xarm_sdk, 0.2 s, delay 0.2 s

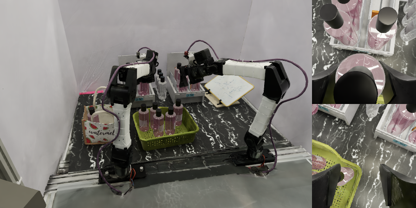R 361 -64 240, 77 37 -51, 43 -90 -1, 70. L 461 164 216, 84 18 -52, 20 -98 -2, 52. Camera -653 264 776, 83 -14 -54, -16 -99 0
right.set_servo_cartesian([360.6, -64.1, 240.4, -178.7, -59.0, 24.3])
right.set_gripper_position(662)
left.set_servo_cartesian([460.6, 163.8, 216.2, -177.9, -58.8, 9.5])
left.set_gripper_position(494)

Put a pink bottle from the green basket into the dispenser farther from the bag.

right.set_servo_cartesian([318.4, -27.0, 223.6, -180.2, -54.1, 36.4])
right.set_gripper_position(663)
left.set_servo_cartesian([467.1, 139.9, 238.9, -179.0, -58.5, -0.8])
left.set_gripper_position(102)
